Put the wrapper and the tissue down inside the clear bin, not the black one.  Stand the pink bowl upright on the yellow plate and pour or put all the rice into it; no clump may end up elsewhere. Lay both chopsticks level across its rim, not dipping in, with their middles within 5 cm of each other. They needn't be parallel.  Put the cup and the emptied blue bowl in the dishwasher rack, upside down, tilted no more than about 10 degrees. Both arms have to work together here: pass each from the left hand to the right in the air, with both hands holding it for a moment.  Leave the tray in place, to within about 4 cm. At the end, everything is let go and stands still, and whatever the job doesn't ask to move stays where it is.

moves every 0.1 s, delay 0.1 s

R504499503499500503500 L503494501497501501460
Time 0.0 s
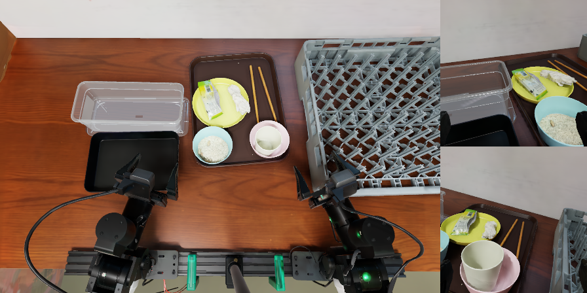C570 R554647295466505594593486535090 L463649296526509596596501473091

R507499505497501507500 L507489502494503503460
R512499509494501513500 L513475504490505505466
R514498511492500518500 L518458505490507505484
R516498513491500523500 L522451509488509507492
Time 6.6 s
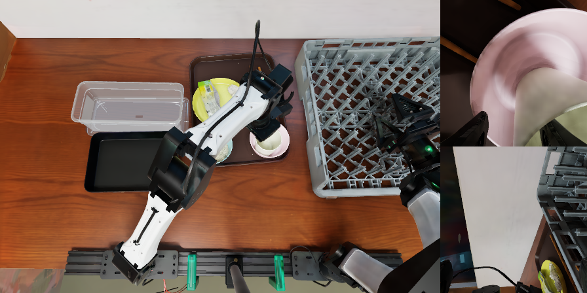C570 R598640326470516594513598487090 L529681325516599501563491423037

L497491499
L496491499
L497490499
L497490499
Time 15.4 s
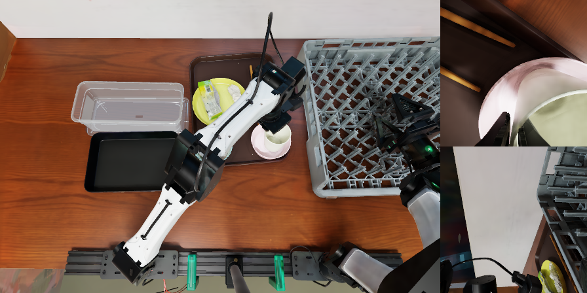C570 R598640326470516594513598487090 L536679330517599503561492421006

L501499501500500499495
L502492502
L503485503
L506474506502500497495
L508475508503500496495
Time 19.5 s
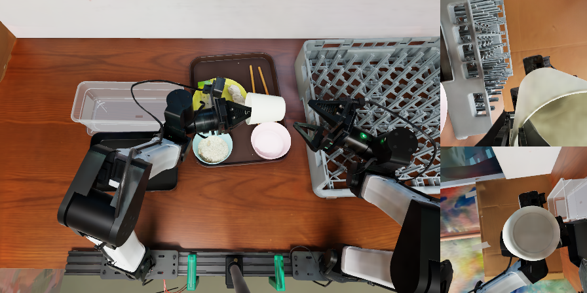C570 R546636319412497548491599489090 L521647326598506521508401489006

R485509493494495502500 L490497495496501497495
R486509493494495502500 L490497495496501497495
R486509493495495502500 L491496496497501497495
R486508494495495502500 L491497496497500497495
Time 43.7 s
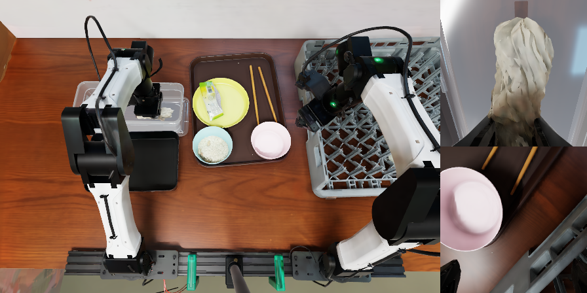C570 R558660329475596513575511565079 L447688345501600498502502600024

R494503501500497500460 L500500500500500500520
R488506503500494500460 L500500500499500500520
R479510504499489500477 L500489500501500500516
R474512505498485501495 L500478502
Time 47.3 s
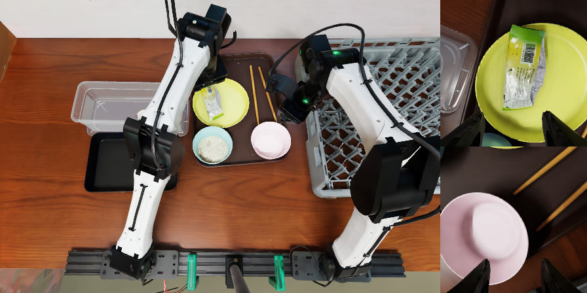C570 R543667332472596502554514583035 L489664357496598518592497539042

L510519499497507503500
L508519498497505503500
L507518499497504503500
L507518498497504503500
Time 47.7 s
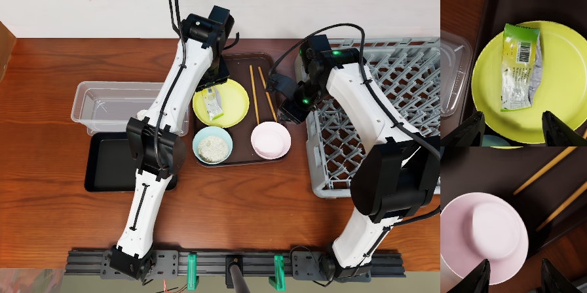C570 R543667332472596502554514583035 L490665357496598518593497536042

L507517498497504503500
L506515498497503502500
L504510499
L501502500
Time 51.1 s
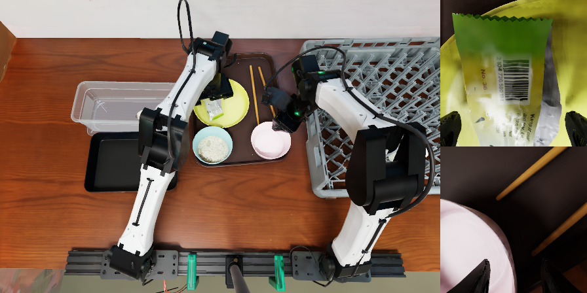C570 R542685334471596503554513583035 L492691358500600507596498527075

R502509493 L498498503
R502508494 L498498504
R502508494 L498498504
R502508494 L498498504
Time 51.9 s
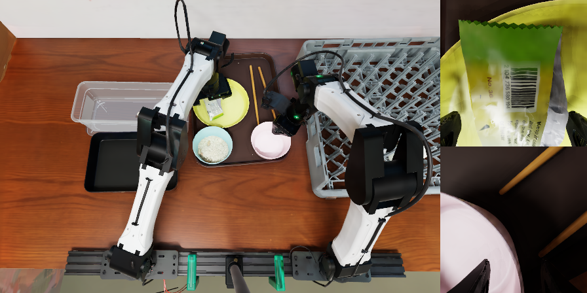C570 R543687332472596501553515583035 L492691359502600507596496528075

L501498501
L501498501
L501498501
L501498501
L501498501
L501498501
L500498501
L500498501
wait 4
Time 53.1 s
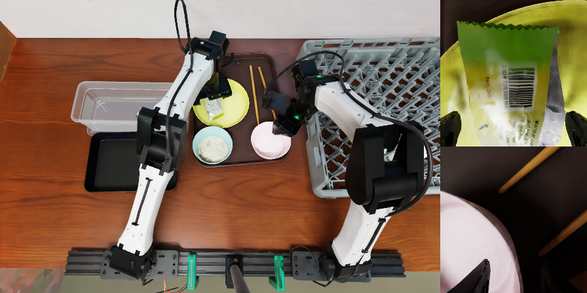C570 R543688332471596501554515583035 L492691359502600507596496527075

R500500500500500500464 L500499500500500500460
R500500500500500500464 L501499500500500500460
R500500500500500500489 L500500500500499500460
L500501499500500500460
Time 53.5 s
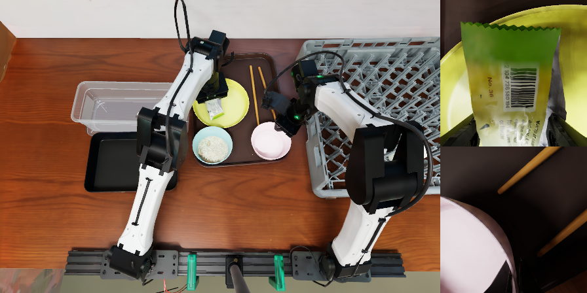C570 R543688332471596501554515583004 L492690359503600508596495527044

L500502498499500500460
L500502498499499500460
L500502498499499500460
L499502498
L499491498500500500490
L499480498
L499465500503502500490
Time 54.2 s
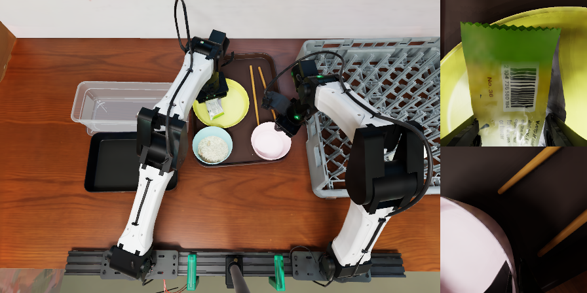C570 R543688332471596501554515583004 L492690359502600507596496527042

L502454507508505498490
L501465506507504498490
L500456505509511499490
L498444505512517499490
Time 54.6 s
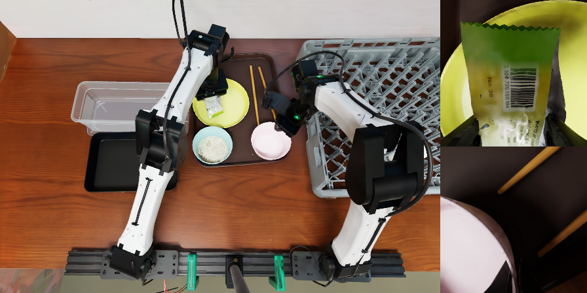C570 R543688332471596501554515583004 L492684358502600507597496525042

L496432505514523499490
L493430503514526499490
L487441501512528501490
L483450500510528502490
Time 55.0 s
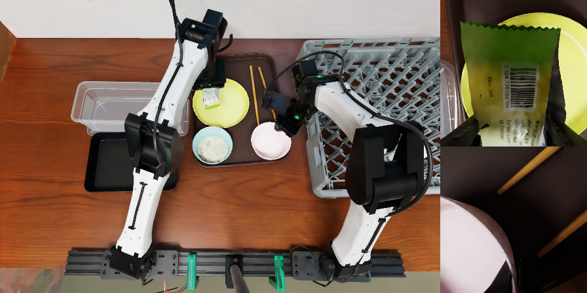C570 R543688332471596501554515583004 L491669359506598517600494504042

L477459496507529503490
L473465494506530503490
L466471493505530504490
L462475492504531505490
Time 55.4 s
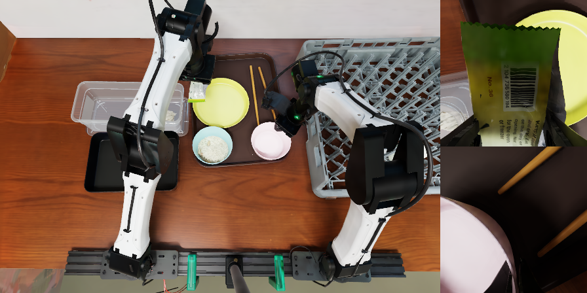C570 R543688332471596501554515583004 L483661358507598519598497478042

L460480492503531505490
L459484491502531505490
L458486489501532506490
L458485489502532506490
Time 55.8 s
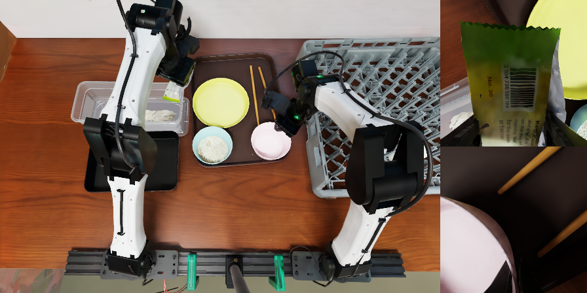C570 R543688332471596501554515583004 L469659356507599515588501453042

L474484492503524503490
R500493502 L474484491503524503490
R500487503 L470484490502526504490
R499487505 L476485491502520503490
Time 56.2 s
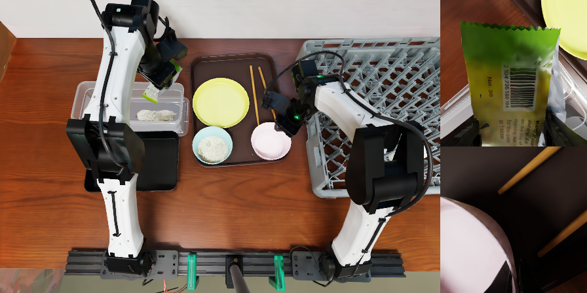C570 R543687331471596500554516583004 L458659354506599513575504433042

R499478508 L471485492502521504490
R498469510503500500496 L468485490502524504490
R498472512505500500496 L475485492503520503490
R493465517506504500496 L471484493503521504490
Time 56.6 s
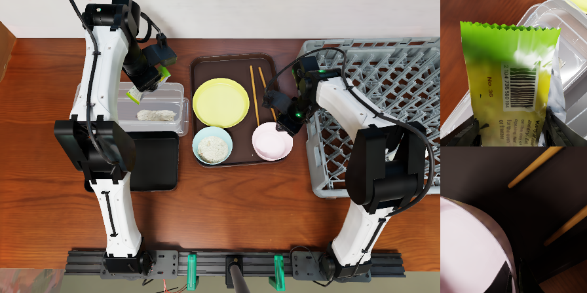C570 R543684331472596497554519582004 L448659353505599510560505420042

R488457517506508500496 L469485491502523505490
R488460519507507501496 L475485493502520504490
R479470525506512501496 L471485495503520505490
R471479529505516501496 L469484495504521506490
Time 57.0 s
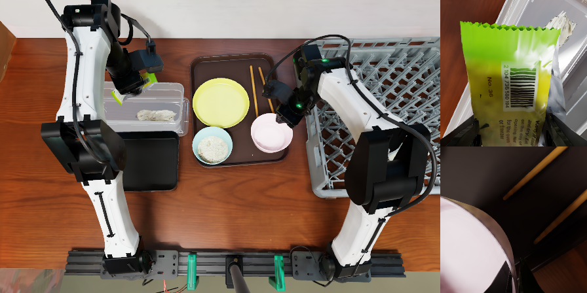C570 R542676334472596500558517579004 L439659350504600507545504411042

R470484529504517501496 L471484497504520505490
R469495527501520501496 L468484495503521506490
R470499531501522500496 L467484496503522506490
R473497530502520500496 L470487497503520506490
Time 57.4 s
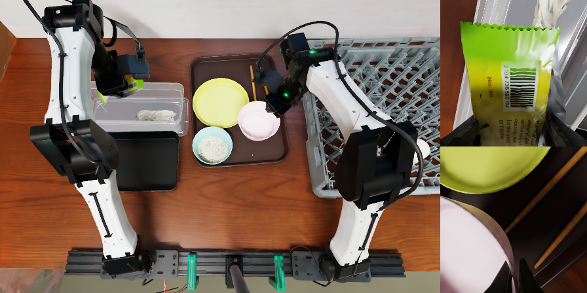C570 R533673342472596506569516570004 L429658348502600506528505404042

R470495532503521501496 L469495497502520505490
R468494534503523501496 L469503496501521505490
R471494531503521501496 L473506495500519505490
R471498529502521500496 L481519495498515503490
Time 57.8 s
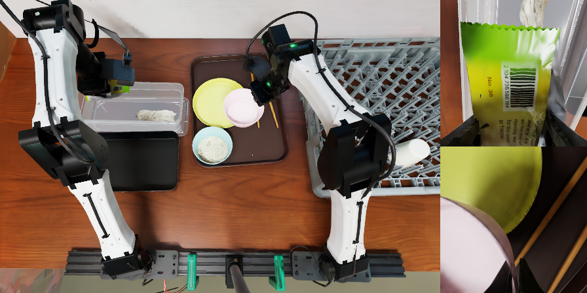C570 R524674351474596513581515556004 L420658347499600507510507401042

R472501529501522500496 L489528495497511502490
R477501525502518500496 L495523495497507501490
R482510518501515500496 L497524494497504500490
R487516513500512499496 L497527497498502500490
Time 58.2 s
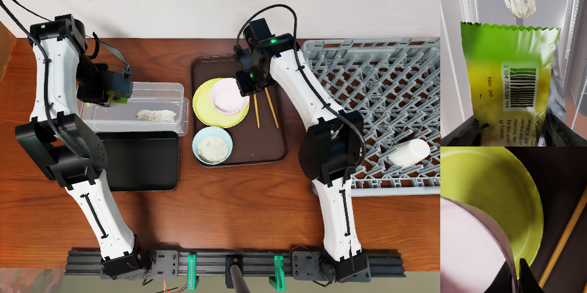C570 R516676359477596516590515542004 L416668346498600503500503400042

R490515511501509499496 L497525496
R492512508501506499496 L498524496497501500490
R493506507502503500496 L498524496
R493503507503502500496 L498526496496501500490
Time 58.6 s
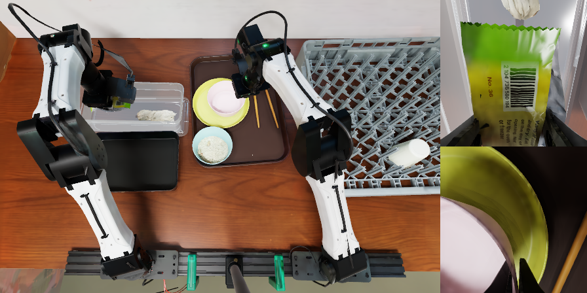C570 R515683360479597515593515534004 L416676347498600503499503400042

R493502507504501500496 L498525494496501499490
R493502506503501500496 L498520496497501499490
R495504503 L498518495496500499490
R495506501 L498517496497500499490
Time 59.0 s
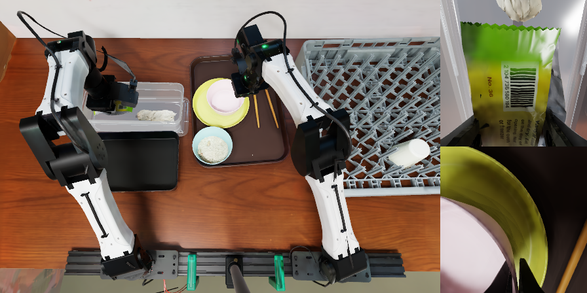C570 R515684361479596517593515534004 L416681346499600501499501400042

R495506501 L498517497497500499490
R495507500 L498517496497500499490
R495507500 L499517496497500499490
R495507500 L499517496497500499490
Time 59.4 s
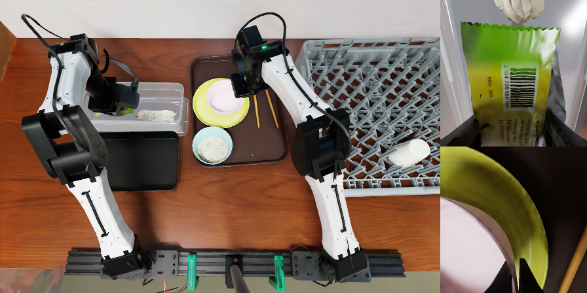C570 R515685361479596517593515534004 L416684346499600500499500400042

R495506500 L499515495497500499490
R495506500 L499512495
R495504500 L499510495
R495504500 L498509496
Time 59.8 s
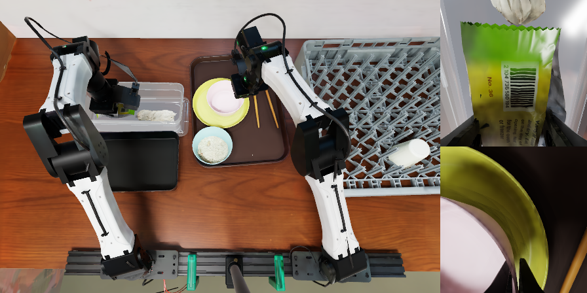C570 R515685362479596517593515534004 L416686346499600500499500400042

R495504500 L498509496
R495504500 L499507497
R496504500 L499505498
R498504499
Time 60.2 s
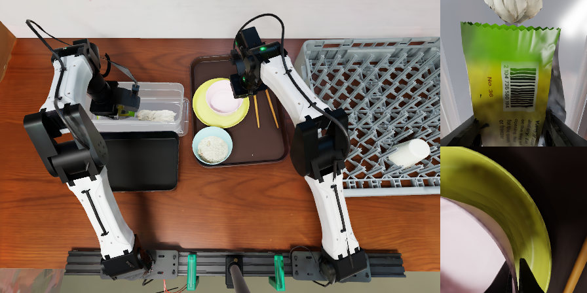C570 R514686362479596518593514534004 L416687345500600498499498400042

R500502501
hold
hold
hold
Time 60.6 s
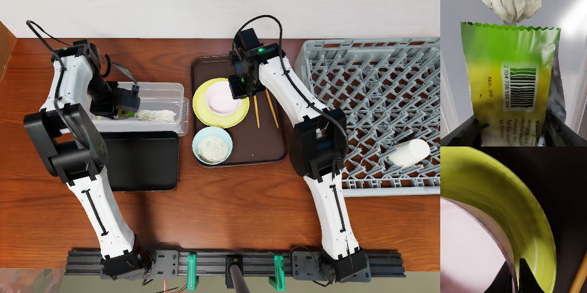C570 R513686361479596517593514533004 L416688345500600498499498400042

R501500500500500500522 L501500500500500500514
R501500500500500500522 L501500500500500500514
R501500500500500500515 L500499500500500500512
hold
hold
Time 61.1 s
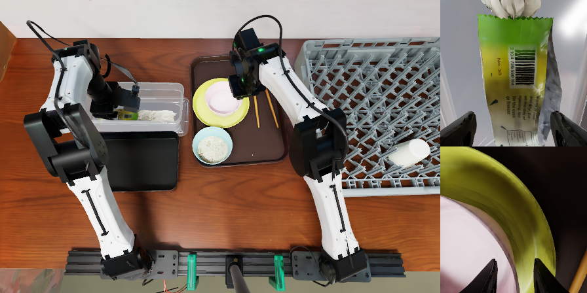C570 R513686362479596518593514533025 L416688345500600498499498400054

hold
R503488498 L500488501501500501500
R505477495 L500476502503500501500
R511462498503500502500 L499455505506500502500
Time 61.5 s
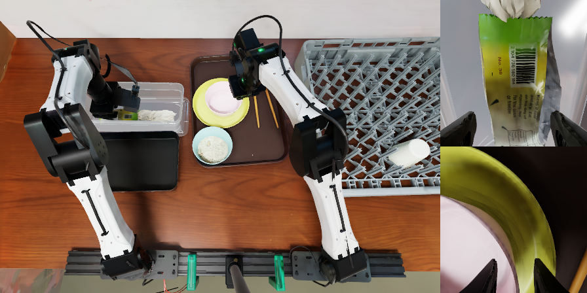C570 R514687361480597516593514533025 L416688345500600497499497400054

R515447504508500505500 L498435509510500503500
R520443512512500509500 L498425514514500504500
R524446521516500512500 L499422514515501505500
R524455522516499514500 L500424512514501504500
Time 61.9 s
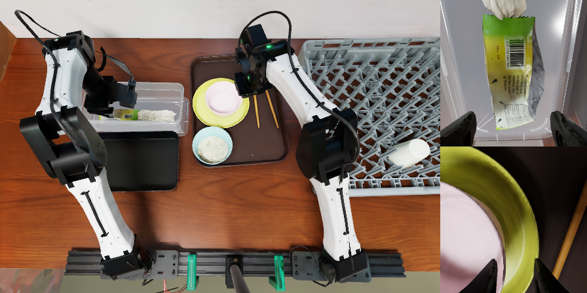C570 R518680362478595521593515532025 L416677344500600498499498400054

R515469511510498510500 L501443509512501504500
R513472508510497510500 L514453505510504505500
R514468511513497512500 L527458500508506506500
R518462513515497513500 L535457497507508507500
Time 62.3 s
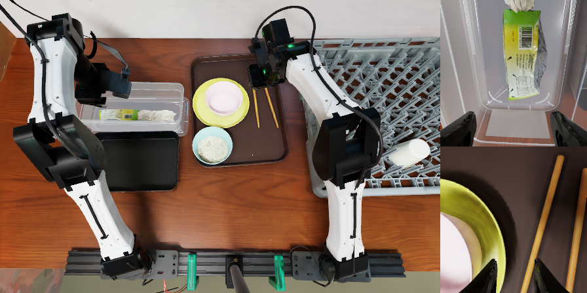C570 R524677368469590532592520533025 L416665346497600505498504400054

R524458513516497513500 L543465493505509507500
R523458511516497512500 L544475490503509508500
R521461508516496512500 L544482488502509508500
R512466504512495509500 L530484492503505506500
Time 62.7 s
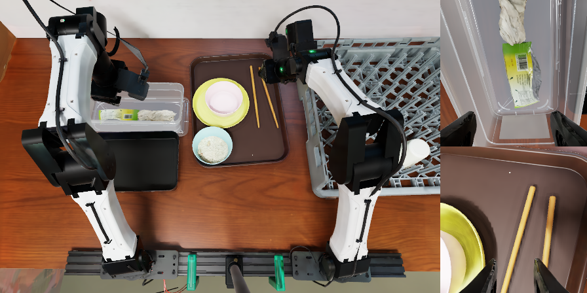C570 R533673373460580545590525535025 L430660344492600505485504401054

R514466500513495508500 L529483492504505506500
R517464501516495508500 L532482492505505507500
R522461500518495508500 L539482490504507508500
R518464499513496506500 L532481493505505506500
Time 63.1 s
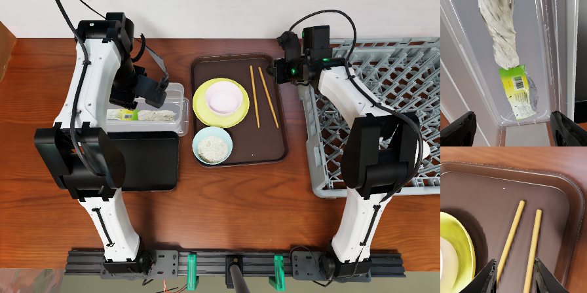C570 R538670375454571554588527539025 L440661341488599504476501403054

R517464495514495506500 L530482493505505505500
R517463494517495506500 L532482492504505506500
R522462491518495506500 L538483491504506507500
R517466493514495504500 L532483493505505505500
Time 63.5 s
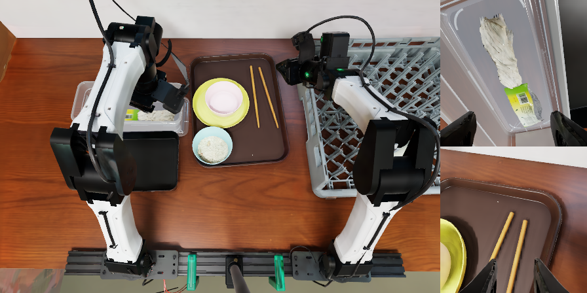C570 R545666375450560562586526544025 L452661339483598504468499405054

R516466490514495503500 L530484491504504505500
R516465487517494503500 L531484489503505506500
R521463483519494503500 L537485489503506507500
R516466487515495502500 L531485493504505505500
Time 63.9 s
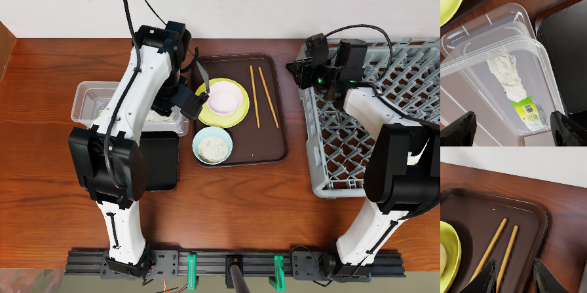C570 R552662373447550569584523548025 L463661336479598504460495409054

R514467483515495501500 L531487496505505504500
R513467479517494500500 L533490497504505505500
R518466474519494499500 L540493496503507506500
R515469481514495499500 L532495498503505505500
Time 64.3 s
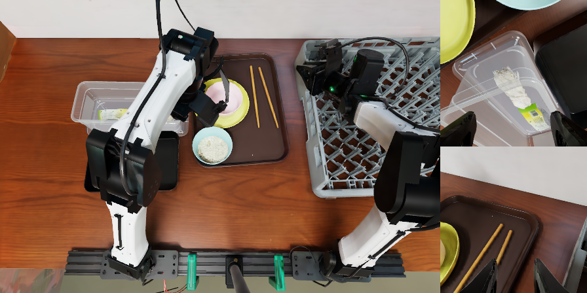C570 R558658369445539574583517553025 L473659333475597506452493412054

R512470478515494498500 L531499497503505505500
R511470474518494498500 L532500497504505505500
R514470468519494497500 L537503496503506505500
R516470463519494496500 L541507494503507505500
